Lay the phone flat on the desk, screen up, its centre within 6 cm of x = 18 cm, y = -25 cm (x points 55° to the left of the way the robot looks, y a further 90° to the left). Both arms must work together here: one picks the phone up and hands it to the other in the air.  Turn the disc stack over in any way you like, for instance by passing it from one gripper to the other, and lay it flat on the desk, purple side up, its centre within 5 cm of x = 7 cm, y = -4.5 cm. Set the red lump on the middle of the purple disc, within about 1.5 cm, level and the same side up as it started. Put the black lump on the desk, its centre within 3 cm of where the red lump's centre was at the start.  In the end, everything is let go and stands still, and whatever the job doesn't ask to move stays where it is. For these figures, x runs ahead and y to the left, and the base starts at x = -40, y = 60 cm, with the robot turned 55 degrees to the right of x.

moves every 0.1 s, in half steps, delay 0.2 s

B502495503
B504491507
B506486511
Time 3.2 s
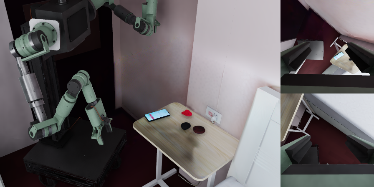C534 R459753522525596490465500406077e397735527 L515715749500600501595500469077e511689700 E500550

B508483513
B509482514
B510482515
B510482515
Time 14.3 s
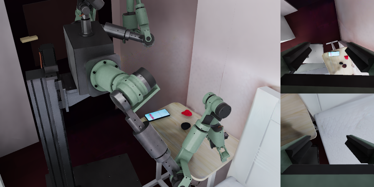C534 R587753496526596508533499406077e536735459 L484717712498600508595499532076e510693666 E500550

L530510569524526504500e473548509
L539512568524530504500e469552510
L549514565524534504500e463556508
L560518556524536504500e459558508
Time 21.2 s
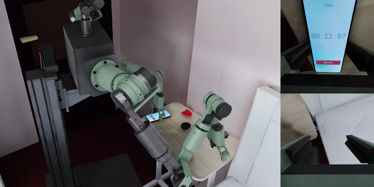C534 R588753497526596509534499406077e537735460 L528825651499600500542500409074e459738685 E500550

L500456500
L511432493500490500490
L522416487500478500490
L534430478501470498490
L538450472501466498490e544480478
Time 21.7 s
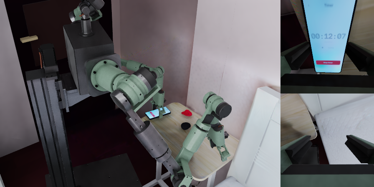C534 R588753497526596509534499406077e537735460 L528816650498600500547501412074e461737685 E500550

L539458470501466498490e548476480
L540458472503466499490
L540458472503466499490
L540458472501466498490
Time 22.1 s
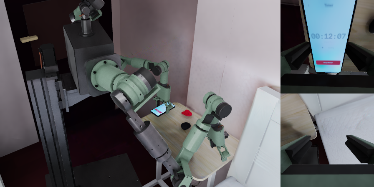C534 R588753497526596509534499406077e537735460 L536805645499600501569501427074e469733680 E500550

L538458472501466498490e546470481
L538458472500466500490e551464485
L540458472502466501490
L540458472503464499490
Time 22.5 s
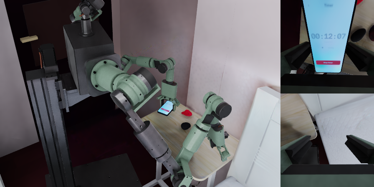C534 R588753497526596509534499406077e537735460 L544796639500600501586501448074e478728673 E500550

L539458470501466498490
L538458472501466498490e546456485
L523474483501482498490e532468501
L510490497
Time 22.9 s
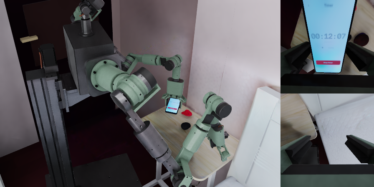C534 R588753497526596509534499406077e537735460 L552788633499600502596502473074e486722667 E500550

hold
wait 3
R502504511500496500500e500500504
R502514546502488501500e499504519
R502528592506478502500e499508538
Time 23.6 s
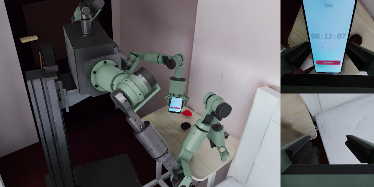C534 R587753497526596509534499406077e537735461 L554786631500600502597501478074e490719667 E500550

R497540640508466503500e498510552
R488548677508458501500e497510565
R472552703509452499500e496508575
R450556718509448499500e493506583
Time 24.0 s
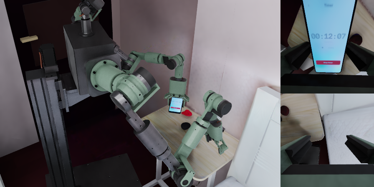C534 R587760518522596516551503414077e536737468 L555786631500600503597501477074e490719667 E500550

R431558724510446497500e492502585
R414556718508448495500e493498583
R400554702507450494500e494494581
R397550677505454493500e491492576
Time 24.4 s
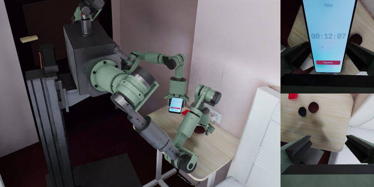C534 R576773564515594530579507439077e534738484 L555786631500600503597501477074e490719667 E500550

R401544647505460491500e491492565
R416538614505466491500e494492551
R437530579502474494500e496492539
R462516546501486496500e497494525
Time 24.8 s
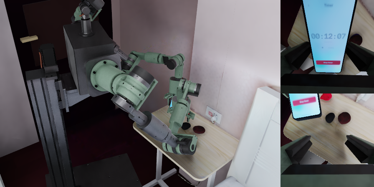C534 R556783598509592537595504468077e533737499 L554786631500600503597501477074e490719667 E500550

R485504518e498498510
hold
hold
hold
